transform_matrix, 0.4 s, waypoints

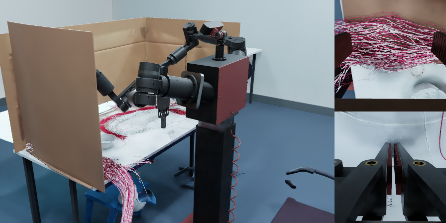R 396 -171 17, 1 0 -100, 9 -100 0, 3. L 372 477 193, -1 3 -100, 100 2 -1, 86. Camera -817 1438 848, 56 -76 -34, -81 -59 0
right matrix: 0.996 0.092 0.007 0.396 0.092 -0.996 0.000 -0.171 0.007 0.001 -1.000 0.017; gripper: 0.003
left matrix: -0.021 1.000 -0.009 0.372 0.999 0.021 0.028 0.477 0.028 -0.009 -1.000 0.193; gripper: 0.086

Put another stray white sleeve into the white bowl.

right matrix: 0.972 0.197 0.130 0.412 0.181 -0.975 0.126 -0.102 0.152 -0.099 -0.983 0.073; gripper: 0.001
left matrix: -0.021 1.000 -0.009 0.372 0.999 0.021 0.028 0.477 0.028 -0.008 -1.000 0.193
